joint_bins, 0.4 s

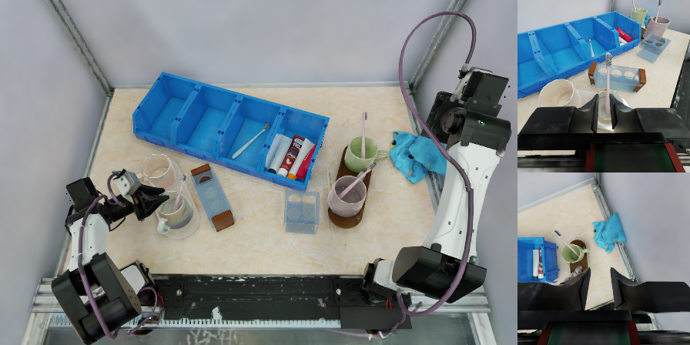R joints -22 77 94 -60 1 0, 310 -433 315, 67 -28 -69, -38 -92 0, 42. L joints 32 61 28 -27 78 59, 240 262 138, 59 -78 -19, -79 -61 2, 21. Camera -159 -26 964, 49 2 -87, 0 -100 -3

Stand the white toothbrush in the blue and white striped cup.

128 128 128 128 128 128 126 92 131 153 185 82 41 114
